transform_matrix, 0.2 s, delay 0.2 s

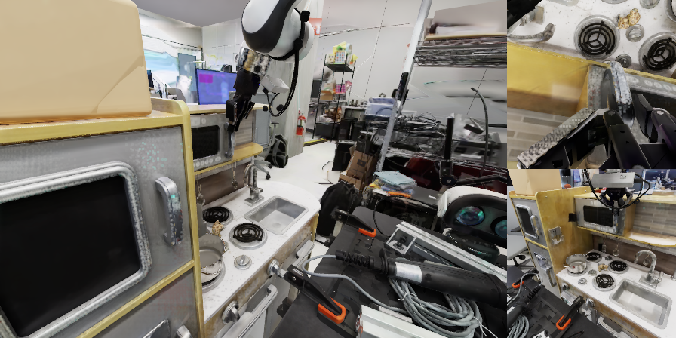R 700 -39 431, 29 9 -95, -29 96 0, 24. Camera 232 406 544, 60 -71 -36, -75 -66 5
matrix: -0.909 -0.295 0.295 0.700 -0.281 0.956 0.089 -0.039 -0.308 -0.002 -0.951 0.431; gripper: 0.024

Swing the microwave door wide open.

matrix: -0.920 -0.254 0.300 0.688 -0.243 0.967 0.075 -0.037 -0.309 -0.004 -0.951 0.433; gripper: 0.000
